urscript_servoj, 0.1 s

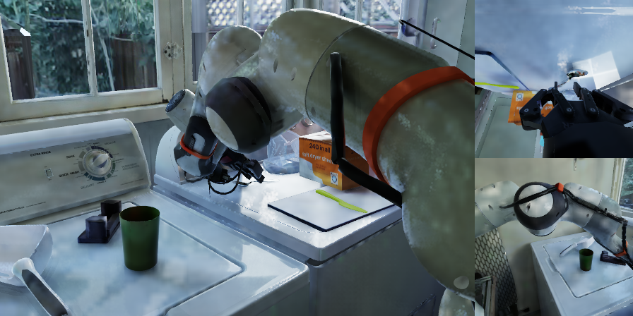R joints -7 69 -31 -56 -21 130 90, 705 -464 27, -9 -71 -70, 100 -9 -3, 41. Camera -45 367 403, 67 -69 -28, -71 -70 0
servoj([-0.1191, 1.2071, -0.5490, -0.9845, -0.3622, 2.2662, 1.5636])
rq_move(131)

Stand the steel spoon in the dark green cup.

servoj([-0.1479, 1.2267, -0.5239, -0.9541, -0.3402, 2.2923, 1.5546])
rq_move(130)
